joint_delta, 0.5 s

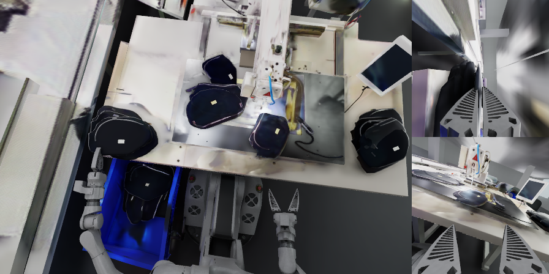R joints -167 -45 24 -166 25 -21 -34, 373 -258 502, 94 1 -34, 13 -94 33, 119. L joints 128 31 -57 -100 -143 29 6, 433 683 565, 98 18 -6, 6 1 100, 9. Camera 289 110 1719, 24 5 -97, 15 -99 -1

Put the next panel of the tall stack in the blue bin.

R500500500500500500500499 L597423390438431568511491
